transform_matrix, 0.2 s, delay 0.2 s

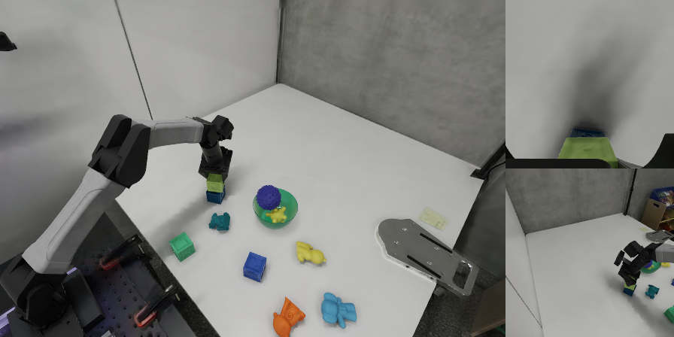R 530 114 86, 28 21 -94, 59 -81 0, 51. Camera 168 -418 741, 52 50 -69, 70 -71 1
matrix: 0.757 0.591 0.279 0.530 0.554 -0.807 0.205 0.114 0.347 -0.001 -0.938 0.086; gripper: 0.051

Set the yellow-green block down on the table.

matrix: 0.759 0.591 0.273 0.526 0.556 -0.807 0.199 0.113 0.338 0.001 -0.941 0.084; gripper: 0.038
